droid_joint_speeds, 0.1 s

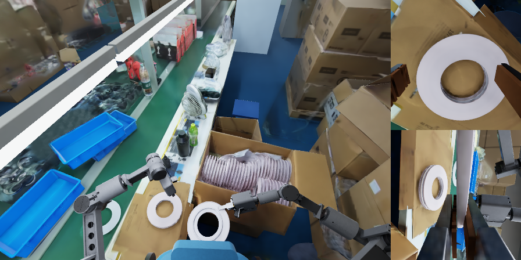R joints 5 32 -113 -26 -48 24, 278 -84 223, -13 93 -34, -5 34 94, 4. L joints -22 73 -77 -112 93 -3, 398 174 154, 2 -14 -99, -86 -51 5, 66. Camera -43 10 1081, 69 4 -72, 3 -100 -2

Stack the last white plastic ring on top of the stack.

[0.00, 0.00, 0.00, 0.00, 0.00, 0.00, 1.00, -0.33, 0.32, 0.33, -0.41, -0.19, -0.13, 0.02]
